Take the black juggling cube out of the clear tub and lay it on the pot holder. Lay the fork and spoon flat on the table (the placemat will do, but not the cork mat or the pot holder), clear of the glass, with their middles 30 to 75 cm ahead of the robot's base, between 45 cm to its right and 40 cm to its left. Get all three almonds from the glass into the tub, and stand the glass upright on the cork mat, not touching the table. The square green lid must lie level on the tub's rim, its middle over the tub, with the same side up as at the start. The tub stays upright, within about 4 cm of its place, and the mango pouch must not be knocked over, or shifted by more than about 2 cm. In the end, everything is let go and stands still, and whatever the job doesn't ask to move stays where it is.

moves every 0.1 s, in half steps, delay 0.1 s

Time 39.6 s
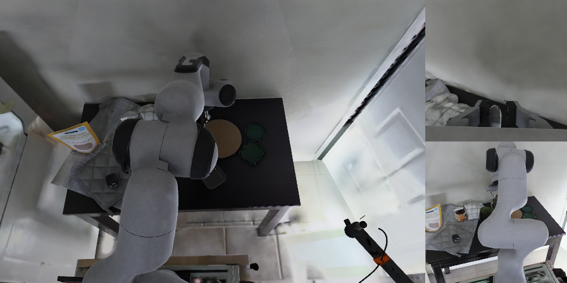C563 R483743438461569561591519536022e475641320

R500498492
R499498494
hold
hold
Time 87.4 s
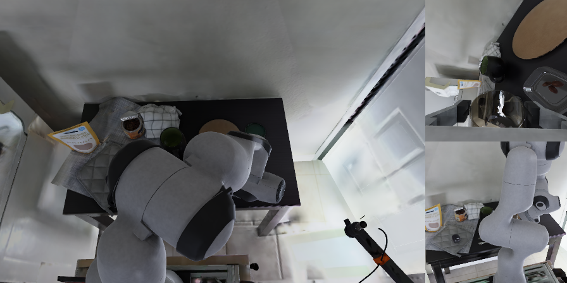C563 R493741349426552543553584491072e483612286

R505472575565482481490
R505466585574480481490
R507470593578478480490
R510474598577478478490
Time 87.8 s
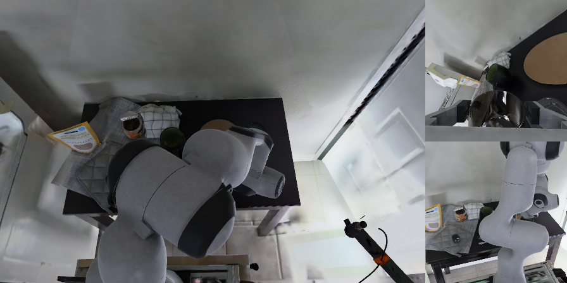C563 R494737357426546550562575522072e483613287

R512486608579480478490
R512494616579482476490
R512506626579484476490
R515516636578486474490
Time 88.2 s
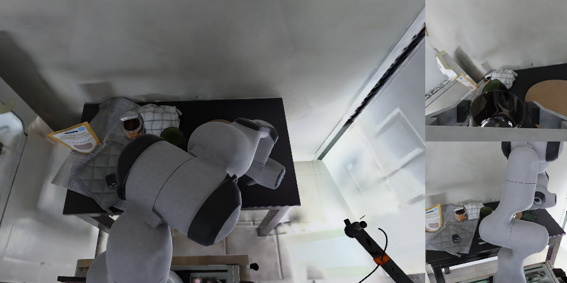C563 R495734371426536557567550555072e486617292

R514524642576488474490
R517528646576490474490
R515538622563492481490
R514546597550496486490
